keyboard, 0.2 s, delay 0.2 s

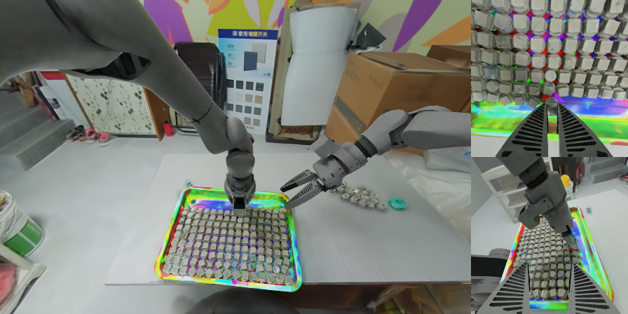R 162 472 390, -74 67 -11, 7 24 97, 75. L 15 604 461, 1 96 27, -100 0 3, 17. Base. Camera 654, 0 63 78, 100 0 0

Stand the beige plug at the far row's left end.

L> f2 w1 x5
